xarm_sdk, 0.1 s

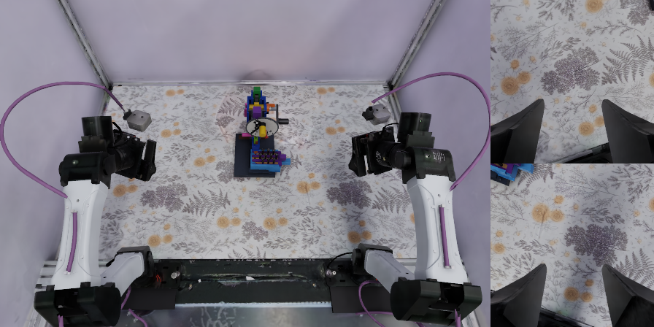R 242 -289 238, 63 26 -73, 33 -94 -4, 59. L 239 290 235, 63 -23 -74, -35 -94 0, 60. Camera -192 20 958, 51 0 -86, -1 -100 0
right.set_servo_cartesian([242.0, -289.2, 238.3, -176.9, -42.9, 17.5])
right.set_gripper_position(575)
left.set_servo_cartesian([239.1, 290.4, 234.7, 180.0, -42.1, -20.3])
left.set_gripper_position(585)

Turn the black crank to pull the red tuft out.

right.set_servo_cartesian([240.8, -295.2, 236.5, -180.4, -42.1, 20.5])
right.set_gripper_position(586)
left.set_servo_cartesian([239.1, 290.6, 234.9, 180.0, -42.1, -20.3])
left.set_gripper_position(582)
